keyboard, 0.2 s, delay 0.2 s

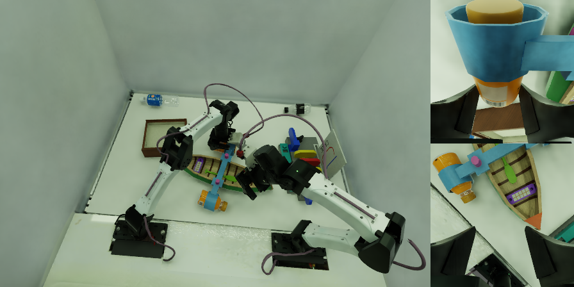R 154 768 349, -41 83 39, 70 0 72, 82. L 22 902 615, 9 100 -2, -31 1 -95, 60. Camera 944, 2 83 56, 100 -2 0

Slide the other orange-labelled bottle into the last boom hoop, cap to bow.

L> d6 s2 x40
